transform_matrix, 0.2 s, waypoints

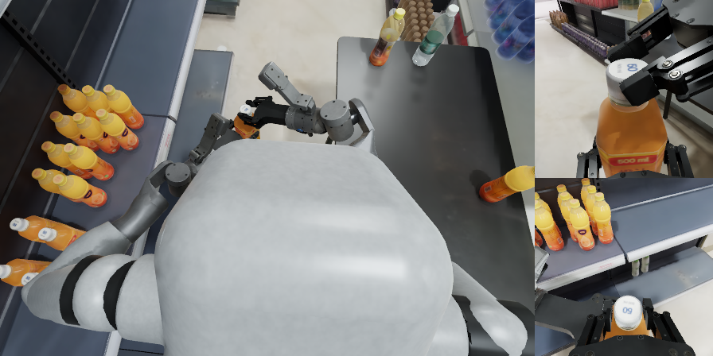R 458 129 253, 33 84 -42, 93 -36 1, 35. L 458 132 161, 80 -55 -24, -56 -83 0, 61. Camera 17 26 894, 37 4 -93, 11 -99 0
right matrix: 0.149 0.931 0.333 0.458 0.395 -0.365 0.843 0.129 0.907 0.006 -0.422 0.253; gripper: 0.035
left matrix: 0.203 -0.564 0.801 0.458 -0.137 -0.826 -0.547 0.132 0.970 0.001 -0.245 0.161; gripper: 0.061

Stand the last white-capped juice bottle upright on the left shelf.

right matrix: 0.154 0.931 0.330 0.458 0.397 -0.364 0.842 0.129 0.905 0.002 -0.426 0.253; gripper: 0.061
left matrix: 0.201 -0.566 0.800 0.458 -0.137 -0.825 -0.549 0.132 0.970 0.001 -0.243 0.162; gripper: 0.021
